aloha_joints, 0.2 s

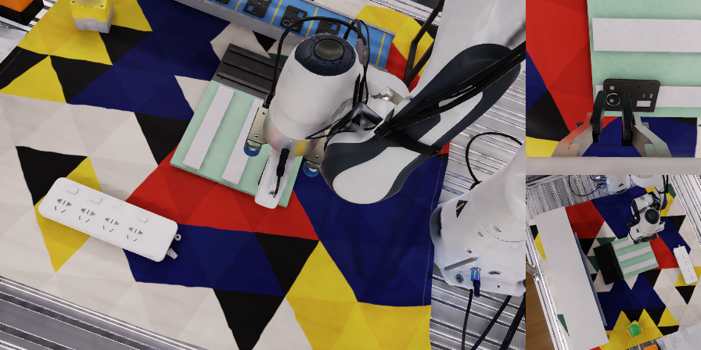R joints 5 8 0 -160 1 168 47, 373 28 44, 0 0 -100, 2 -100 0, 15. Camera 399 423 743, -1 -49 -87, -94 -30 18
[0.088, 0.144, -0.008, -2.795, 0.016, 2.940, 0.821, 0.19]

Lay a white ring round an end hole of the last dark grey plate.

[0.095, 0.185, -0.012, -2.769, -0.011, 2.953, 0.858, 0.13]
